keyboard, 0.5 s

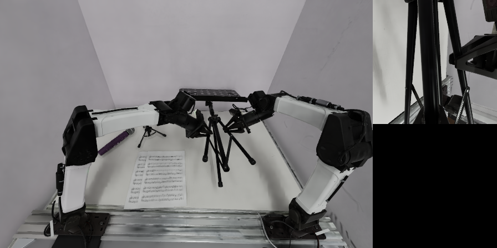R 194 461 497, -82 57 -2, -57 -82 1, 13. L 109 450 461, 81 58 8, 59 -81 -2, 14. Camera 676, 1 66 76, 100 -2 0

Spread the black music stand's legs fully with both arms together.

R> d1 f1 s2 i1 x13 L> d1 f2 s2 i2 e1 x14
